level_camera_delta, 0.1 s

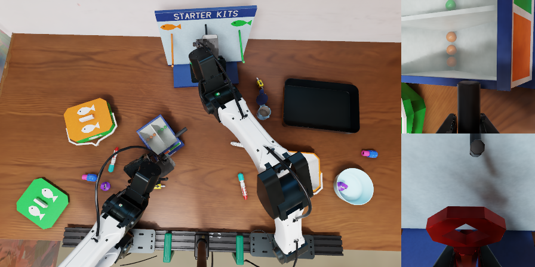R 15 686 419, -5 54 84, 100 -2 7, 13. L -182 791 117, -9 71 70, 45 65 -61, 14. Camera 874, 0 97 25, 100 0 0

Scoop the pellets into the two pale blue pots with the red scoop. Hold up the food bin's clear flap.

R503476494505503502487 L504500499499503501494
